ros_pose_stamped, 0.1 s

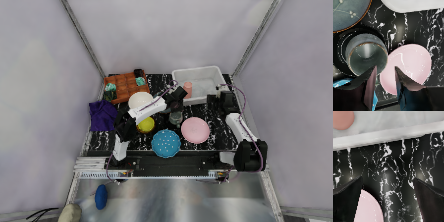R 352 -303 157, 78 0 -62, 0 -100 0, 83. L 316 -69 152, 48 -26 -84, 5 -95 32, 27. Camera -178 15 971, 51 0 -86, 0 -100 0
right_pose: {position: {x: 0.3517, y: -0.3030, z: 0.1574}, orientation: {x: 0.901, y: 0.000, z: 0.435, w: 0.000}}
right_gripper: {position: 0.0834}
left_pose: {position: {x: 0.3164, y: -0.0688, z: 0.1524}, orientation: {x: 0.957, y: 0.064, z: 0.240, w: 0.151}}
left_gripper: {position: 0.0275}

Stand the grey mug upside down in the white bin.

right_pose: {position: {x: 0.3518, y: -0.3028, z: 0.1576}, orientation: {x: 0.900, y: 0.002, z: 0.435, w: 0.000}}
right_gripper: {position: 0.0842}
left_pose: {position: {x: 0.3176, y: -0.0707, z: 0.1483}, orientation: {x: 0.957, y: 0.067, z: 0.239, w: 0.153}}
left_gripper: {position: 0.0280}
